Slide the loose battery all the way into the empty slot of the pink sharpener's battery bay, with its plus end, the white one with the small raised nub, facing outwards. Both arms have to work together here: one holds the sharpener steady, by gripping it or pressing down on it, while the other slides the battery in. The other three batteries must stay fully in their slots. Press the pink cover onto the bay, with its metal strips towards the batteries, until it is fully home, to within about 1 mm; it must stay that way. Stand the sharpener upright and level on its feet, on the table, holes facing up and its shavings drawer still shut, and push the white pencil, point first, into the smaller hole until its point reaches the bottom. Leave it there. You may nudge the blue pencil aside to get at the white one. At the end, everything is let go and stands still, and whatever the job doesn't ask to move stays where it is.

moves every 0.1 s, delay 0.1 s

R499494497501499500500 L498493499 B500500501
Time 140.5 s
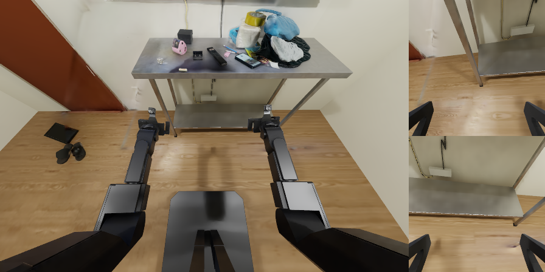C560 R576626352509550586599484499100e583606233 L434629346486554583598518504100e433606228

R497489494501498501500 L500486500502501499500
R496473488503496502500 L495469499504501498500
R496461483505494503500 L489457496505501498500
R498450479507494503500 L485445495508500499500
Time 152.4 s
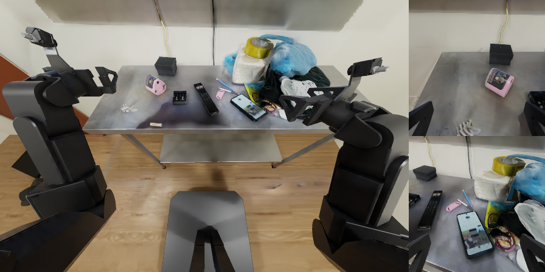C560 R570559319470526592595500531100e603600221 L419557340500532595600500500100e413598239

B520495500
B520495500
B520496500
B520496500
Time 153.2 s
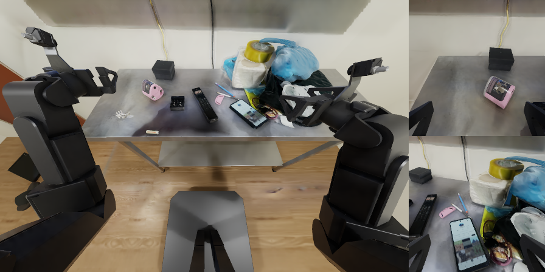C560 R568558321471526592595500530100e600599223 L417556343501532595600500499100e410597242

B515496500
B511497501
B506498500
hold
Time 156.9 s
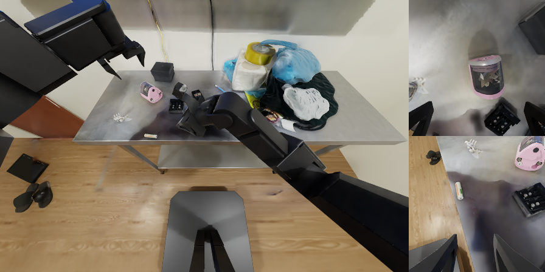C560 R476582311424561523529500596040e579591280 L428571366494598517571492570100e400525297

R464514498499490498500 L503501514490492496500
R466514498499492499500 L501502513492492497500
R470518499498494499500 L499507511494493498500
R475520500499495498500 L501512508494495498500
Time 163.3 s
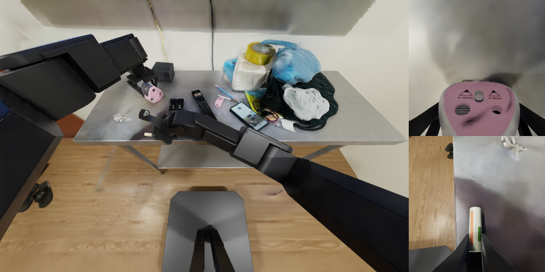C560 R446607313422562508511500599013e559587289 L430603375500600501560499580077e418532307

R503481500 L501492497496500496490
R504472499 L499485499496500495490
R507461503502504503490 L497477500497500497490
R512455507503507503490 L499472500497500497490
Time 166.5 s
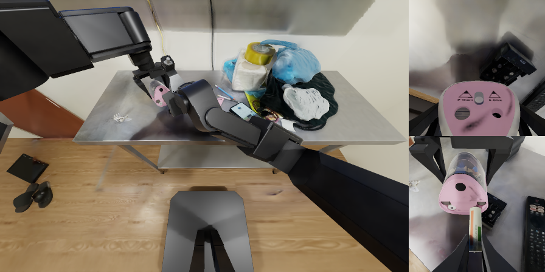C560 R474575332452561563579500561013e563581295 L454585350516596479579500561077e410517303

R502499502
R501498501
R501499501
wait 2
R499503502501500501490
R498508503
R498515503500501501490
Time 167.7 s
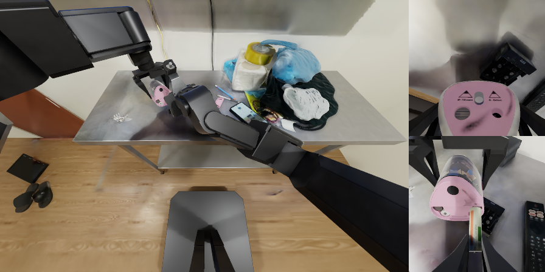C560 R473578335451555567580499560013e564583293 L454585350516596479579500561077e410517303

R498514500499500501490e502503497
R498514500
R499514500
R499510500
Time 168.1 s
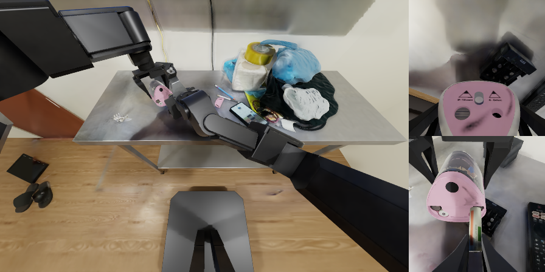C560 R472581336450554568580499560013e565583292 L454585350516596479579500561077e410517303

R499509499
R499507498
R499506497
R499506497
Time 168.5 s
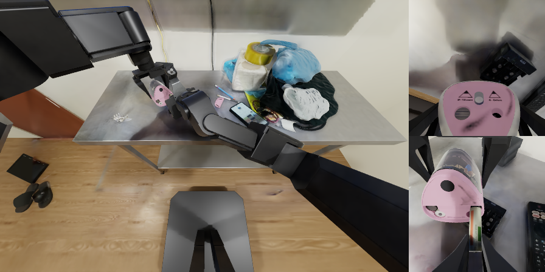C560 R472582337450554568580499560013e565584292 L453585350516596479579500561077e410517303

R499506497
R500504498
hold
hold
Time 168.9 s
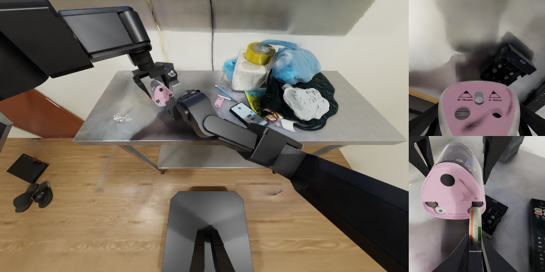C560 R472583336450555567580500560013e565584291 L453585350516596479579500561077e410517303

hold
R498501498
R497502496500499501490
R497502497
R499501498
R499499499
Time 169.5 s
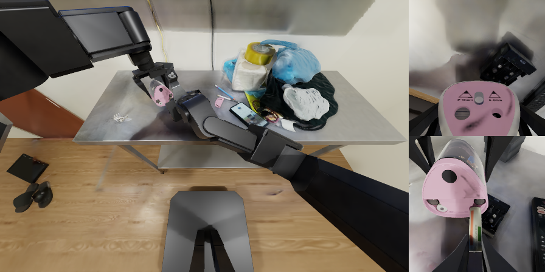C560 R472584335450555566580501560013e565585291 L453585350516596479579500561077e410517303

R499499499
R499498499
R499499499
R499498499
R499499499
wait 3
R499499501
R498499503500500499490
R498501504
R498504504
R498503503
R497503503
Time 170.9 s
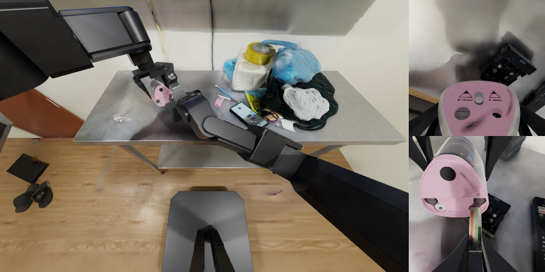C560 R471585336450556566580500560013e565585291 L453585350516596479579500561077e410517303

R498503502
R498502502
R499501502
R499501502
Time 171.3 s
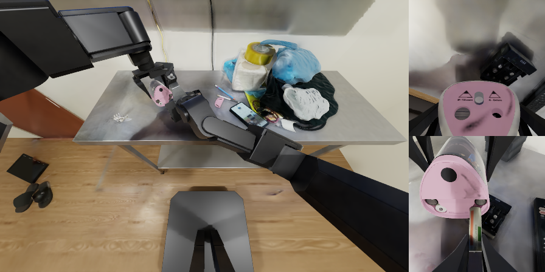C560 R471585336450555566580500561013e564585291 L453585350516596479579501561077e410517303

R499501502
R499501502
R500502502
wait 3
R501499502497500498490
R500496503495501496490
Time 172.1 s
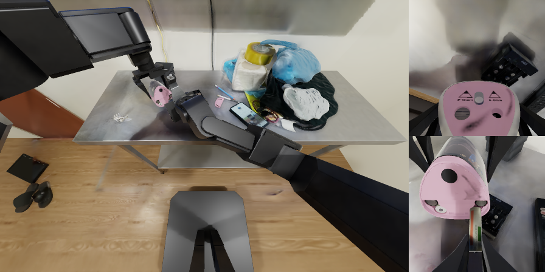C560 R470586336450557565579500561013e563584292 L453585350515596478579501561077e410517303

R500495505494501495490
R499495505494501496490
R499494505494500496490
R498494505494501496490
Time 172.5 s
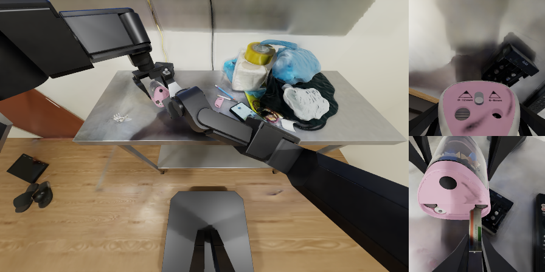C560 R470585336455567559579500561013e561580296 L453586349515596478579501561077e410517303

R498494506494501495490
R497494507494500496490e494476517
R497494507496500497490e497476517
R497494507500500496490
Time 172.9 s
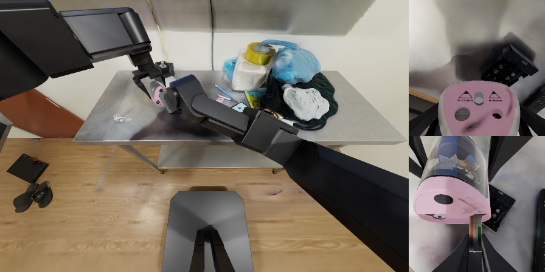C560 R469584339460575553579500561013e558575300 L453585350516596479579500561077e410517303

R498496503
R499496502
R500496500
R500496500
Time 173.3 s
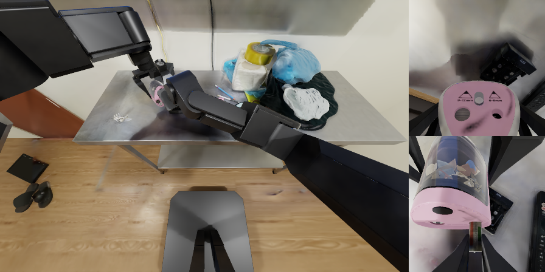C560 R468584339461576552580499560013e558571302 L454585350516596479579500561077e410517303

R500496500
R500496500
R500496500
R500496500
R500497500
R500497500
R500498500
R499498500
R499498500
R500498500
R500498500
R499498500
R499498500
hold
R499498501
R498498502
R499498502500500501514
R499499502500500501512e501494504
R499500501500500500510e501494504
R500504499
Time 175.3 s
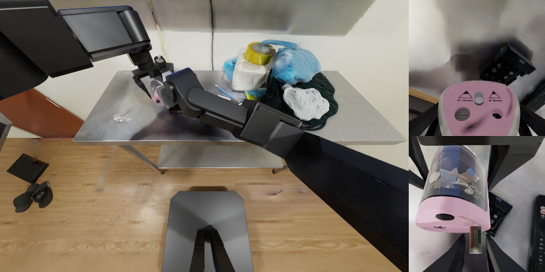C560 R467581341459574554580500560023e558570303 L454585350516596479579500561077e410517303

R501509496
R501508497
R505509492502500503500
R509509487506500507500
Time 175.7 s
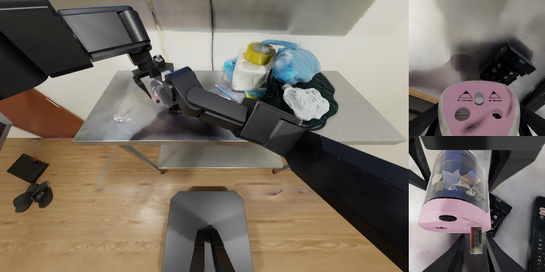C560 R467582340458573555579500561023e559571302 L454585350516596479579500561077e410517303

R512507482507500506500
R510501482507499505500
R503494490505499504477
R502496496502500502477
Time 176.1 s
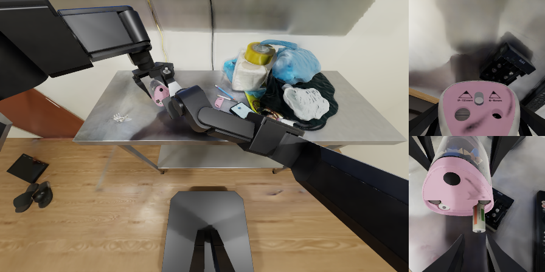C560 R471583334453565560579501561011e563577298 L454585350516596479579500561077e410517303

R502499501501500500489
Re502496503
R502499501
hold
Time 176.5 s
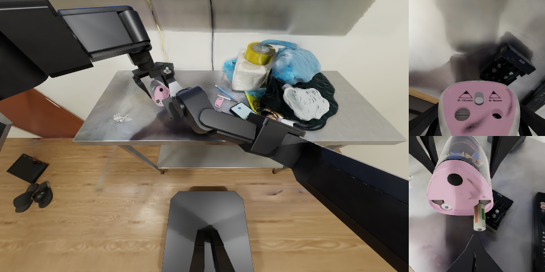C560 R471584334453564561579501561000e564577298 L454585350516596479579500561077e410517303

R497496506
R493495511
R491497516
R491500517
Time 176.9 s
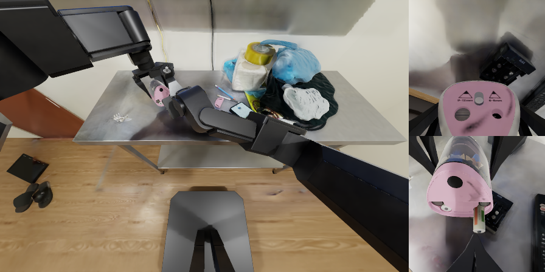C560 R470583336452563561579500562000e563576299 L453585350516596479579500561077e410517303

R494501512
R495501511
R495500511
R494499511
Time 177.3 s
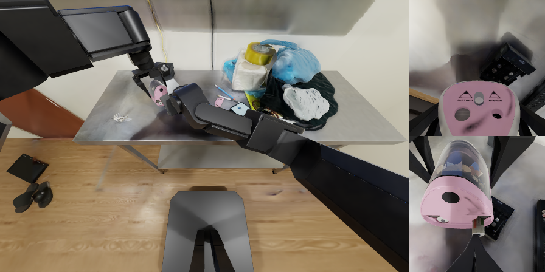C560 R467584339453564561579500561000e561575299 L453585350516596479579500561077e410517303

R496498509
R496499509
R495500510
R495500510
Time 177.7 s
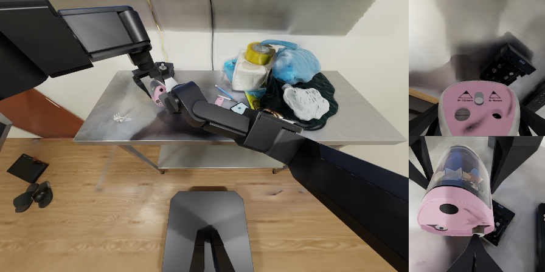C560 R466584341453564561579500561000e560574300 L453585350516596479579500561077e410517303

R496499508
R498499505
R498498505
R499498504
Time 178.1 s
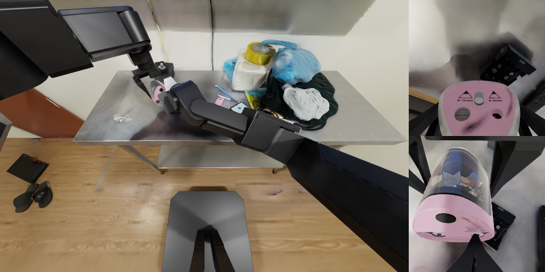C560 R466585342453564561579500561000e559574300 L453585350516596479579500561077e410517303

R499498504
R499498504
R499498504
R500497503
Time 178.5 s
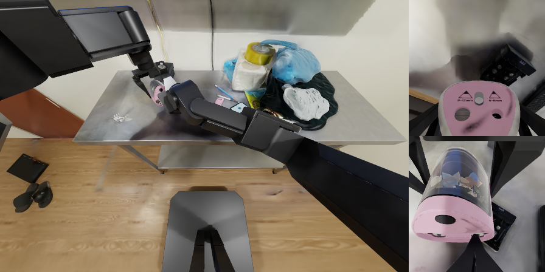C560 R465585342453564561579501561000e559574300 L453585350516597479579500561077e410517303

R500498502
R500497502
R500498502
R500498502
R500498502
R501498502
R501498502
R501498502
R501498502
R504497497
R508496493
R518494483502498501500 L497502503501499500490
R527492475505496501500 L492504509502497501490
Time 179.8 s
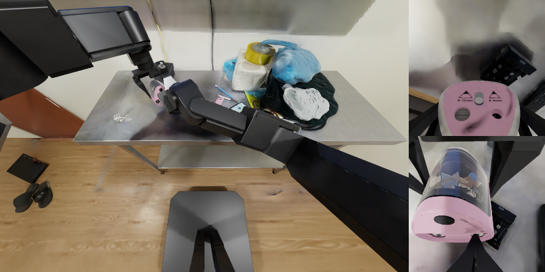C560 R467583341453563561579501561000e561574300 L453585350516596479579500561077e410517303

R522498477503496500500 L492504509501497501490
R522502477503493499540 L486505516502495501490
R526502476505490498540 L479508522503493503490
R533502477506491498540 L477509523504492504490
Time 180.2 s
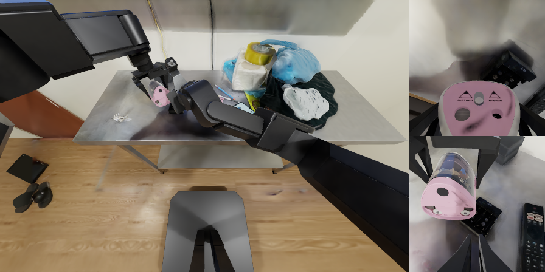C560 R477578338449557564576495565029e573573298 L449587354516597481577500564077e410518304

R534504479505490498540 L478510523503492504490
R531502476506487499540 L480512524503492503490
R535501480506489499529e549499478 L479510525504492504490
R538501482505491498513e550496475 L476510525504492504490
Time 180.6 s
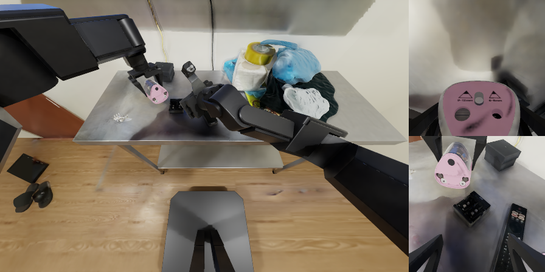C560 R490576334441551563566485574081e591571293 L442592361513598486571501571077e413520305

R536499481506490499500 L476510526504491504490
R534499481507490499500 L477510525503491504490
R536499483506490499500 L481510521503493503490
R535500480506489498500 L482511518503493503490
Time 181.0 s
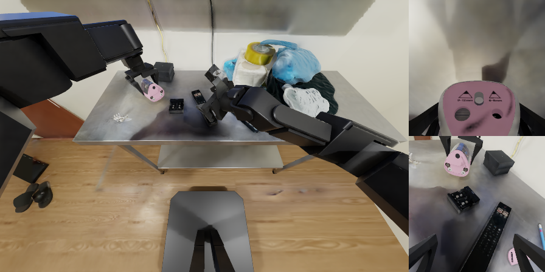C560 R502574330432544559554476581084e609565285 L434596369511599491565500576077e417523307

R537500483507491497500 L484512515503494502490
R536500483506491498500 L489512511502496501490
R535499482506490498500 L493511507501497501490
R535499484506491498500 L496510505501498501490
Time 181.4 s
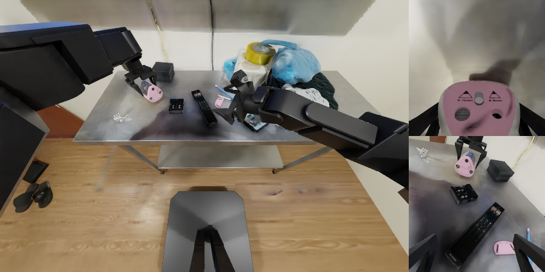C560 R516571327425537554543465583084e624556275 L431601372510599492562500579077e419526308

R535500484506491498500e530477466 L498508504
R534500485506491498500e526478467 L498506504
R535503489505494497500 L498505503
R525509494503497496500 L499505502
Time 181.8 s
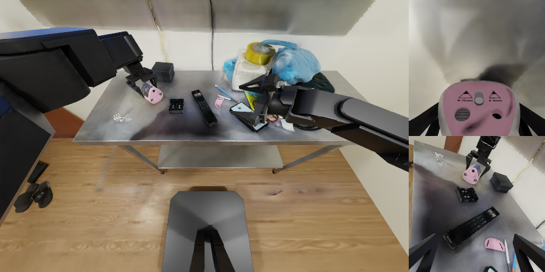C560 R528567322417530547531455584084e635547265 L430603373510599493561499579077e421527309

R520508494502497497500 L499506501
R517507491502496498500 L499506501
R521508493502498496500 L499506500
R518509495501498496500 L498507500
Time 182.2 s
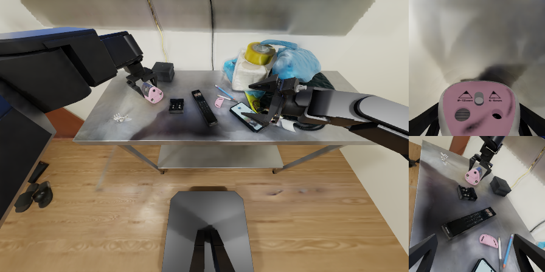C560 R534566321415529544526450583084e639542259 L430603373511599494561498579077e421528309

R513508494500498497500 L498507500
R512507495500499498500 L498507500
R512507494501499498500 L499507498
R511508495501499497500 L499507498
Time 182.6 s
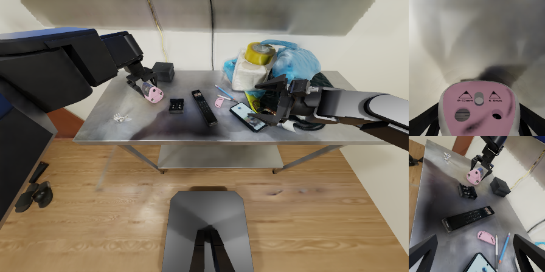C560 R537565321413527542523447582084e640539256 L430603374510599495561498579077e421528309

R510509494500498497500 L499507497
R509508494 L499507497
R508508496 L499507497500500501524
R505508496 L499507497500500501524
